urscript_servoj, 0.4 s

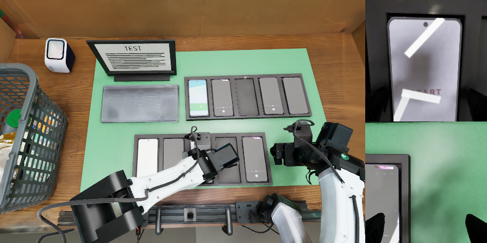R joints -29 60 38 -54 -10 -28, 194 -324 95, 33 0 -94, 0 -100 -1, 88. L joints -64 101 59 -38 -14 -64, 182 -40 39, 30 -6 -95, -2 -100 6, 88. Camera 66 32 791, 33 -1 -94, -3 -100 0
servoj([-0.5138, 1.0405, 0.6682, -0.9402, -0.1787, -0.4966]) # right
rq_move(20) # right
servoj([-1.1172, 1.7608, 1.0317, -0.6594, -0.2486, -1.1180]) # left
rq_move(19) # left

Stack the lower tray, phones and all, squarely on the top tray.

rq_move(17) # right
servoj([-1.1132, 1.6818, 1.1433, -0.8456, -0.2482, -1.1199]) # left
rq_move(17) # left
